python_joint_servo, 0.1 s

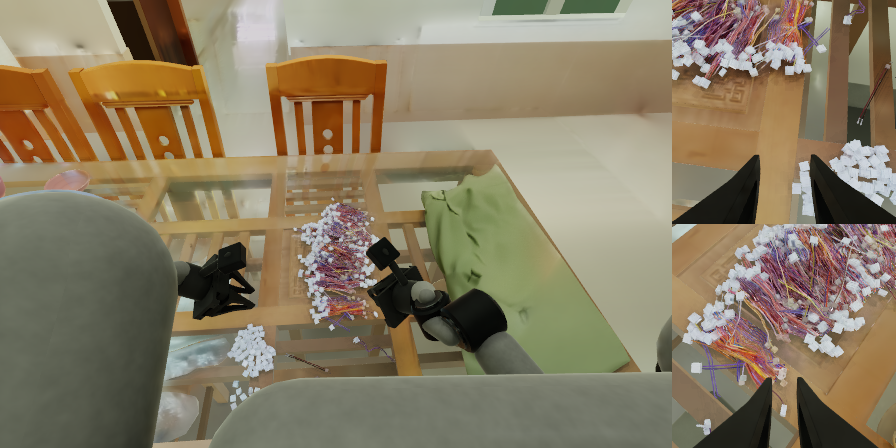R joints 26 29 -25 -141 -11 55 -20, 418 -24 85, 55 47 -69, 66 -76 1, 15. L joints -17 77 -45 -104 22 -11 -44, 402 223 95, 13 -70 -71, -98 -18 -1, 31. Torso joints 687. Base. Camera 63 58 654, 69 -1 -73, -2 -100 0
right.servo_j([0.446, 0.508, -0.435, -2.453, -0.200, 0.952, -0.343])
right.gripper.move(0.015)
left.servo_j([-0.289, 1.345, -0.790, -1.810, 0.389, -0.187, -0.767])
left.gripper.move(0.031)
torso.move(0.687)
base.move(0.000, 0.000, 0.000)

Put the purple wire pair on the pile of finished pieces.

right.servo_j([0.528, 0.579, -0.414, -2.519, -0.166, 0.932, -0.287])
right.gripper.move(0.017)
left.gripper.move(0.032)
